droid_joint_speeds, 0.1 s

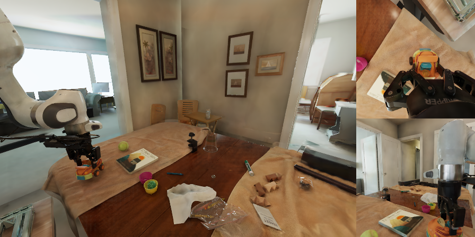R joints 21 -4 20 -162 3 159 -6, 282 239 84, 0 0 -100, -69 73 0, 66. Camera 232 -455 476, 63 72 -29, 75 -66 -1

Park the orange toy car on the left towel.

[-0.10, 0.41, 0.00, 0.06, -0.38, 0.33, 0.27, 0.70]
